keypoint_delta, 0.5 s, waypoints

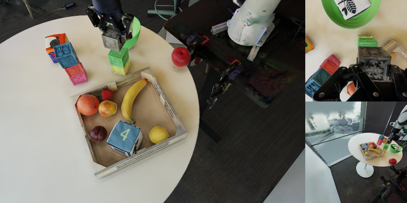R -122 474 473, -2 100 -2, 94 1 -33, 49. Camera 648, 0 89 45, 100 0 0

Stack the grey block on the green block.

R497500498541500488466499515
